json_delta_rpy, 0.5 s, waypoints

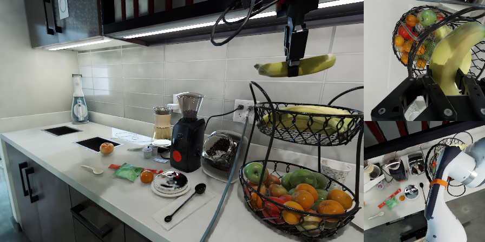R 522 -478 435, 32 -8 -94, 94 15 31, 38. Camera 13 -479 402, 84 49 -22, 51 -86 3

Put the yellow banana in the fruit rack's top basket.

{"arm": {"position": {"x": 24.0, "y": -35.1, "z": -34.3}, "rotation": {"roll": 0.9, "pitch": 0.1, "yaw": -5.7}}}
